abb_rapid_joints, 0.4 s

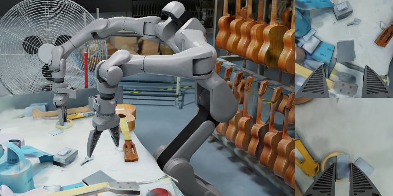R joints 46 -43 -136 -57 -12 48 39, 536 -369 38, -1 1 -100, 44 90 0, 43. L joints -37 80 90 -120 -21 58 -69, 464 311 188, 6 -16 -98, -94 -34 0, 118. Base. Camera 732 1522 853, -33 -88 -34, -94 35 0
T_ROB_R: MoveAbsJ [46.0,-43.2,-136.3,-57.1,-12.2,48.5,38.9], vmax, fine, tool0;
T_ROB_R: g_MoveTo 43.2;
T_ROB_L: MoveAbsJ [-37.0,80.2,90.3,-120.1,-21.1,57.5,-68.9], vmax, fine, tool0;
T_ROB_L: g_MoveTo 118.4;
Set_base [0.0,0.0,0.0];

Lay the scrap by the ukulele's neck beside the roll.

T_ROB_R: MoveAbsJ [51.1,-46.2,-137.0,-64.9,-11.2,46.0,43.6], vmax, fine, tool0;
T_ROB_R: g_MoveTo 44.5;
